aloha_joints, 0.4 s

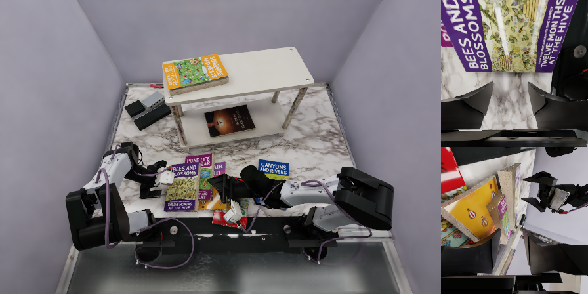R joints 62 85 26 30 -22 -104, 151 56 93, 3 89 -45, 0 45 90, 56. L joints 12 75 38 -63 35 108, 165 275 45, -3 -59 -81, -100 4 0, 80. Camera -110 43 851, 49 -1 -87, -1 -100 0
[0.218, 1.312, 0.671, -1.106, 0.609, 1.892, 0.92, 1.082, 1.480, 0.456, 0.523, -0.386, -1.812, 0.64]

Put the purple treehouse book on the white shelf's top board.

[0.126, 1.307, 0.610, -0.983, 0.619, 1.775, 0.92, 1.095, 1.597, 0.451, 0.649, -0.365, -1.807, 0.66]
